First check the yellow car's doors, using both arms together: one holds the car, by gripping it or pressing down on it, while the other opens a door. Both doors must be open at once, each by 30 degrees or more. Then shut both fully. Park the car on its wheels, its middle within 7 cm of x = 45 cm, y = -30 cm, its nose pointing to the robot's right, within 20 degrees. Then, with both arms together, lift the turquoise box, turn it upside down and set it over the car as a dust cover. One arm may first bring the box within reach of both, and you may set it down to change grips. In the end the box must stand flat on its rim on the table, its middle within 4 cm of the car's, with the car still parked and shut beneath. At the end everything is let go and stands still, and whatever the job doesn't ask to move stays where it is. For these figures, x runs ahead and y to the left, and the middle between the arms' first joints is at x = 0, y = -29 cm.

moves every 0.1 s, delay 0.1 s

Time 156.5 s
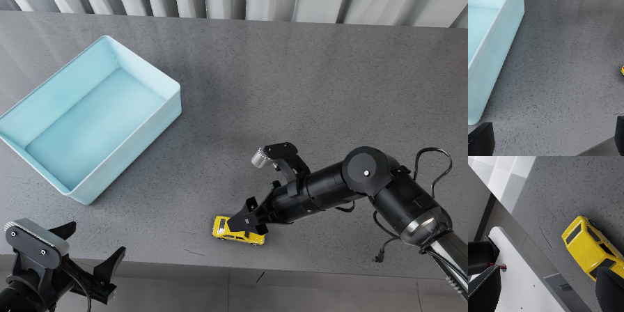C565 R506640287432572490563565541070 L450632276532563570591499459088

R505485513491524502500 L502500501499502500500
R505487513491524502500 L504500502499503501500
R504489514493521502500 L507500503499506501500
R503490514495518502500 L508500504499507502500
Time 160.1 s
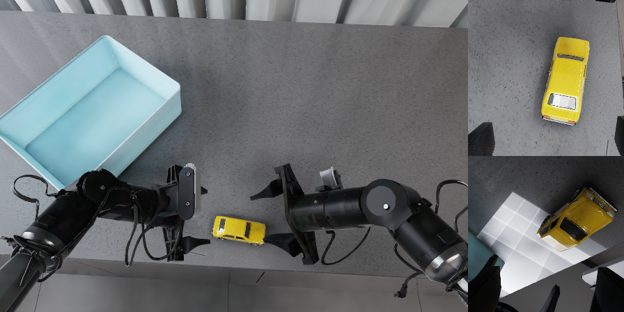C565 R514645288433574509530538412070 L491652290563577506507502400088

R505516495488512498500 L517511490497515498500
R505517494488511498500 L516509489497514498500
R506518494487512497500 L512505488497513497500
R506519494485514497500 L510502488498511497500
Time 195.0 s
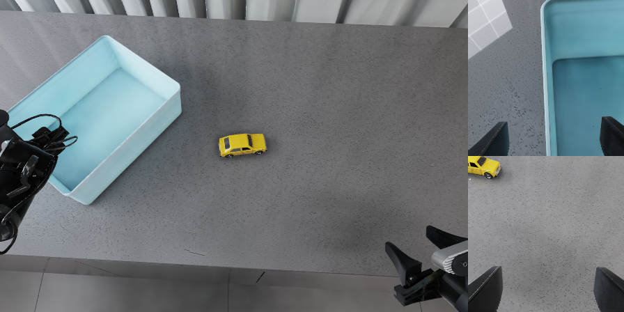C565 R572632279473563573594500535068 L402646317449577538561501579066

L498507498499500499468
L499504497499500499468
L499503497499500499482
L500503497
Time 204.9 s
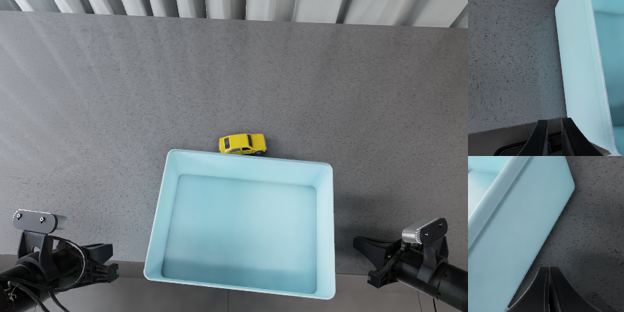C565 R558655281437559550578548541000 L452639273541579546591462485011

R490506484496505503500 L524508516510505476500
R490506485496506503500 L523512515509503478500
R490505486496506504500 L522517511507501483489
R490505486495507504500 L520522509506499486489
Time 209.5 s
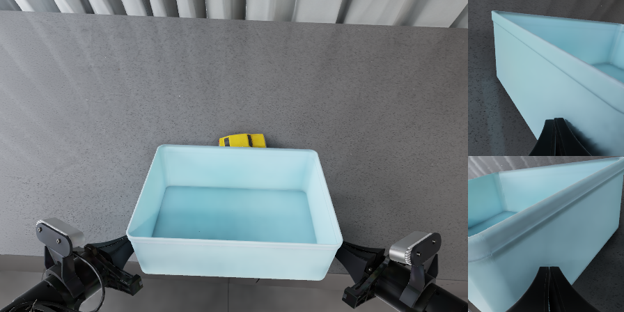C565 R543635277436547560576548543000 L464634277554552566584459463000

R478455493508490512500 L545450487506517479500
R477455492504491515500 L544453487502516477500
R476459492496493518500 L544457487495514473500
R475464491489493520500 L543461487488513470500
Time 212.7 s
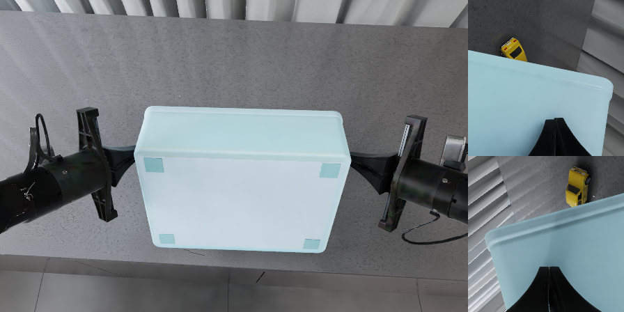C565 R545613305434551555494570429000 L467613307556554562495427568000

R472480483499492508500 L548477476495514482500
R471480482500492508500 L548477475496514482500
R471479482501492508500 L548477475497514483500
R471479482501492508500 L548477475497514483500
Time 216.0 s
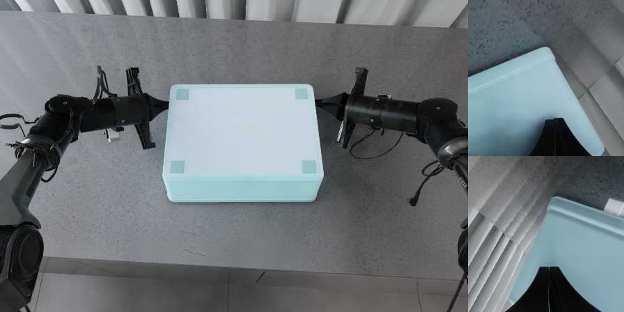C565 R545651354428551547477546414000 L467651353566556550479450584000

R462480485500490503500 L552477485496511486500
R463483485499490503500 L552480484496511486500
R463482483500490502500 L552479482496511486500
R463482482500490502500 L553479480496512487500
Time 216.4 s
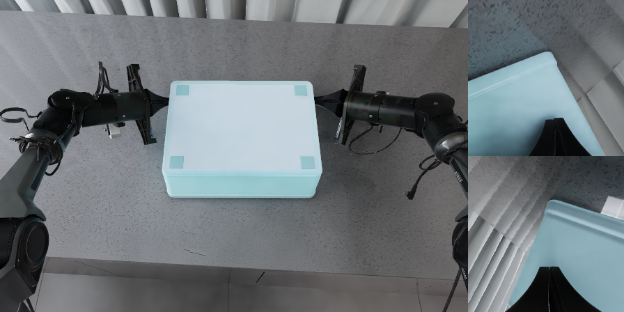C565 R545653356427551545476543413000 L467652355566557549477452585000

R463483482500490502500 L553480480496512487500
R463485482500490502500 L553481480496512487500
R463484482500490502500 L553481480496511486500
R462484482500490502500 L553480480497511486500
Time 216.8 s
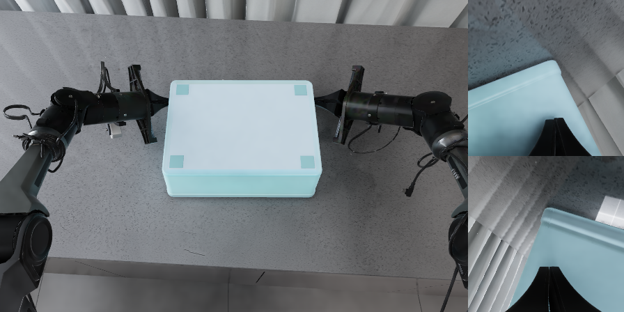C565 R545655357427552544476541412000 L467654356566558548477455586000

R462483482500490502500 L553479480497511487500
R462481482501490502500 L554477479498512487500
R462479481502490502500 L554475479498512487500
R462477480503490502500 L554474478498512486500
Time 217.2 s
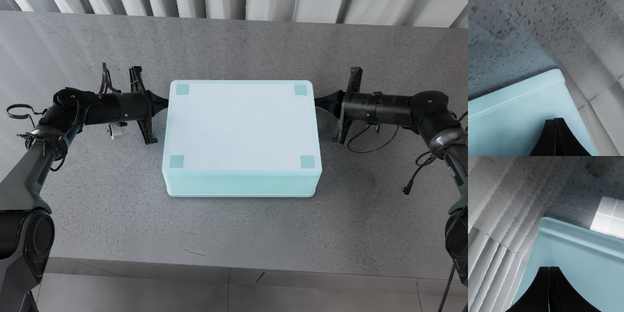C565 R545656358427553542476539411000 L466656357566559547477456587000

R462476480503490502500 L554473478498511486500
R462476480503490502500 L554473478499511486500
R462477480503490502500 L554473478499511486500
R462476480503490502500 L554473478499511486500
R462476480503490502500 L554473478499511486500
R462479480503491502500 L551476479499511487500
R463483481503491501500 L547479481499510487500
R470487485503493500500 L539483485499508488500
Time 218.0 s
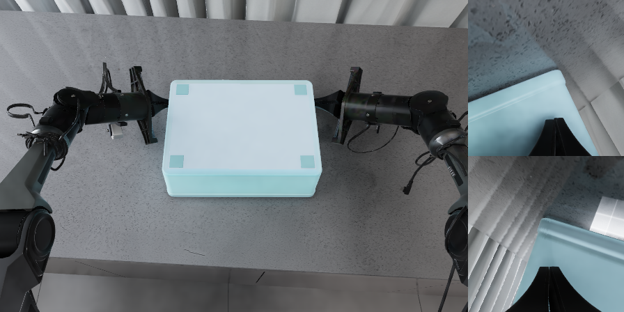C565 R545657358427553542477539411000 L466657357566559547477457587000

R477490488503496499500 L530487489500506489500
R484492492504498499500 L521488492501504490500
R492492496505500498500 L513486496502502491500
R499486499505500498500 L507481497502500490500
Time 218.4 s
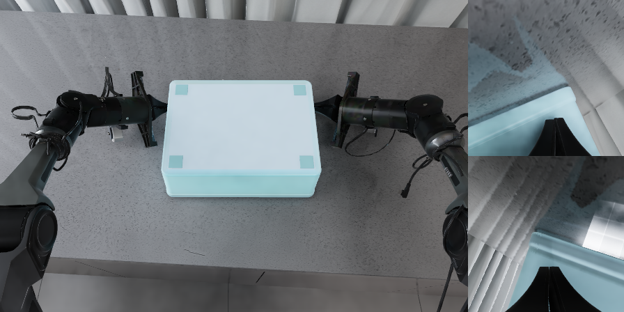C565 R545661357428555541477537410000 L466662357566561545478459588000

R507480502506501498500 L501475499503499490500
R514472502507502499500 L496469497504499490500
R520467501508502499500 L493467496504499490500
R526461497508502499500 L488462492504499491500
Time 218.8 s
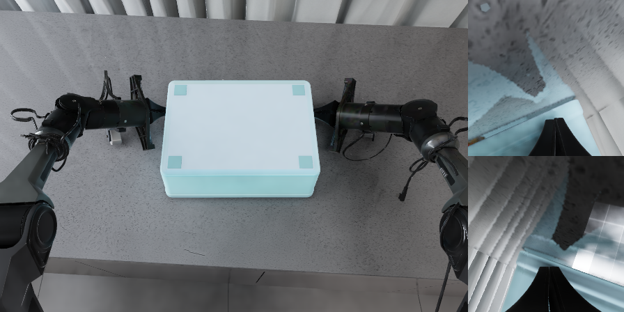C565 R545665356428557540478536409000 L464664356566561543479460589000

R531455494508502499500 L486457488504499491500
R531450490508501498500 L486453484505500491500
R530447488509501498500 L488447483506500491500
R524452489508501498520 L494447486506501491520
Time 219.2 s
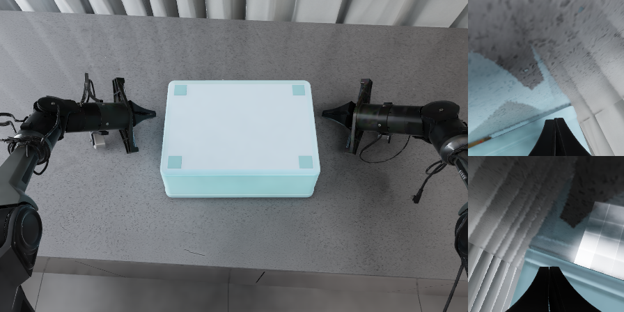C565 R553663354428556540477535409000 L456663354566562543477462590000

R518457492508501499520 L500451488506501491520
R513460492508501499533 L506454488506501491533
R510461490507502498522 L508455487506500491521
R511458485508502498531 L508452483506500491530
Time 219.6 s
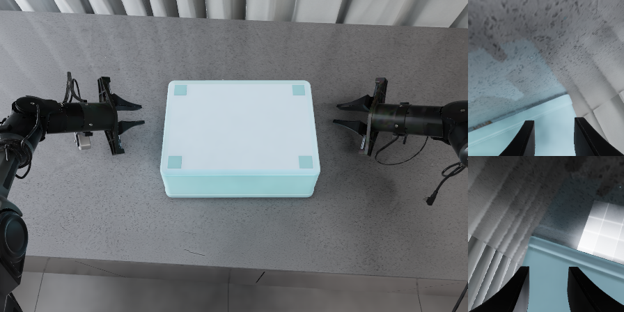C565 R558657350427556540478536409033 L450658350566562543478462590033

R513454481508502498521 L506449479506501491521
R514453479508502499531 L505448476506501491530
R515453478507501498522 L505448474506500491521
R514455477507501498531 L505449474506500490530
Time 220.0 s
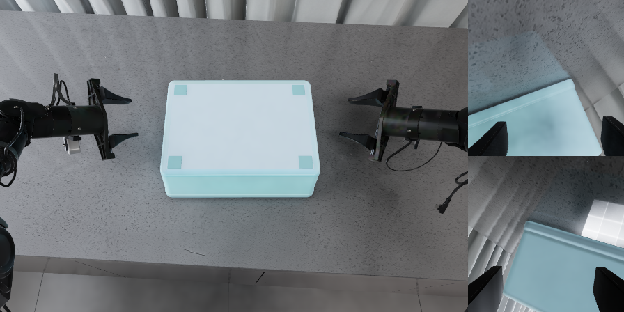C565 R561651345427556540478536410072 L447652344566562543478461589073

R514457476507501498521 L506450474506500490521
R512461479506502499511 L507454478506501490511
R510465483506502499500 L509458482506501491500
R507470490506502499500 L512463488505501491500
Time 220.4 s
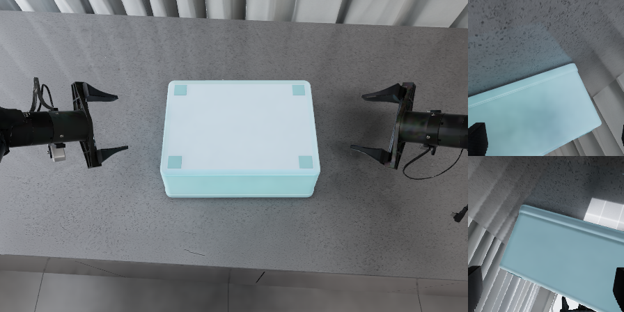C565 R564645338427556540479537410097 L444646337566561544478461589098

R504475494506502499500 L514467492505500491500
R503477497506503499500 L515470495505500490500
R503478497506503499500 L515471496505500490500
R503478498506503499500 L514471497505500490500
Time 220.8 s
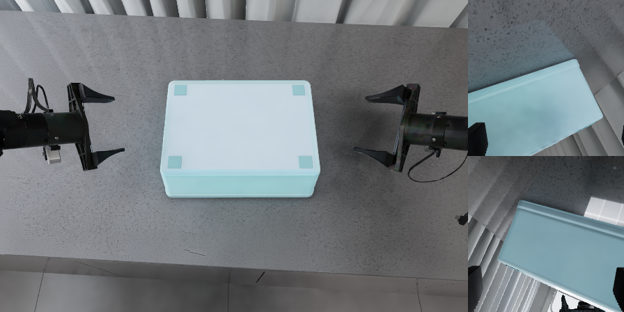C565 R565644337427555540479537410097 L444644336566562543478460589098

R503477499506503499500 L514471497505500490500
R503481501505503499500 L513474499505500490500
R503488502503502499500 L510480502504499492500
R503495502 L507487503503499494500
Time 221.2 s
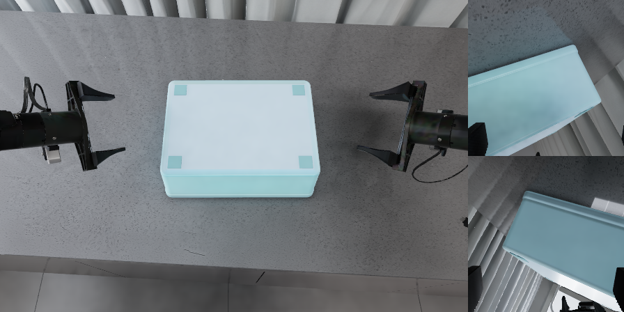C565 R565639336428555543479541411097 L446639334568558544477459589098

R502498503 L504492503502499496500
R501499502 L503496502501499497500
R501499502 L502498501
hold
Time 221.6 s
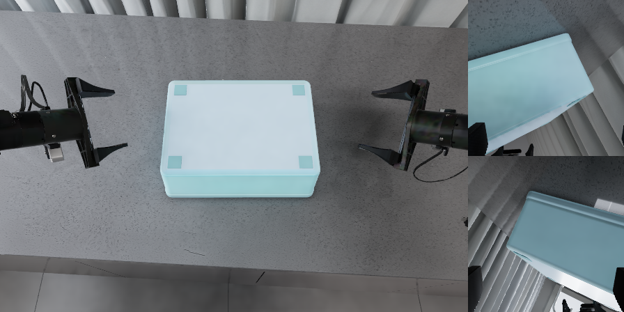C565 R566638336429555544478541412097 L447637335570554546474459588098

hold
hold
hold
hold
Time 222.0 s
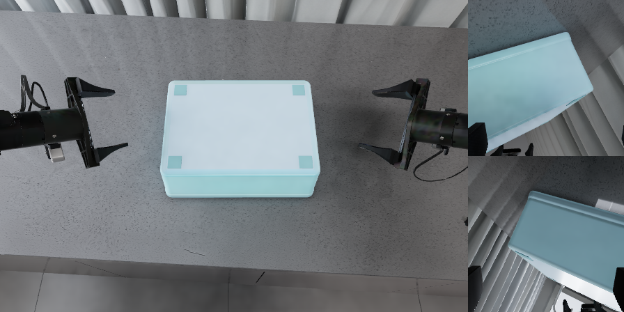C565 R566638336429554544478542412097 L447637335570554546474459587098

hold
hold
hold
hold
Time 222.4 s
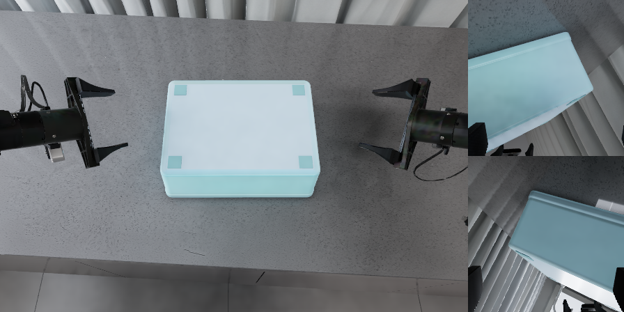C565 R566638336429554544478542412097 L447637335570554546474459587098

hold
hold
hold
hold
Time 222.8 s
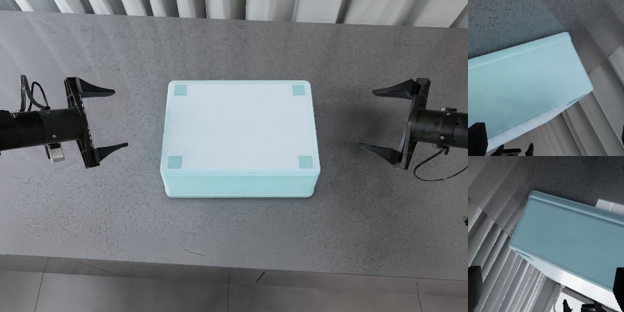C565 R566638336429554544478542412097 L447637335570554546474459587098

hold
hold
hold
hold
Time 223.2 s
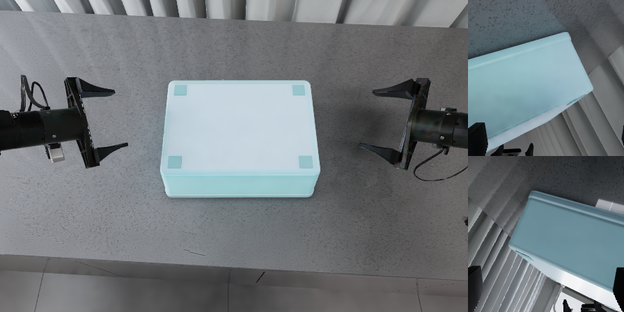C565 R566638336429554544478542412097 L447637335570554546474459587098

done
